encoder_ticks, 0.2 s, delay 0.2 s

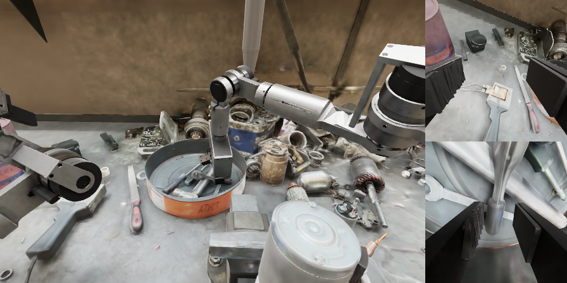R joints 36 96 -13 -15 105 86 -49, 702 -24 45, 27 -1 -96, 96 9 26, 34. L joints -35 94 -106 -111 63 148 24, 596 418 264, 78 1 -62, 20 -95 24, 72. Base. Camera 207 4 441, 87 -2 -49, -2 -100 1
2456,3136,1894,1874,3242,3024,1486,34,1651,3119,847,783,2768,3735,2325,72,0,0,2048

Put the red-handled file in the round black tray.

2543,3109,1905,1867,3256,3091,1468,32,1652,3119,847,783,2768,3735,2325,72,0,0,2049
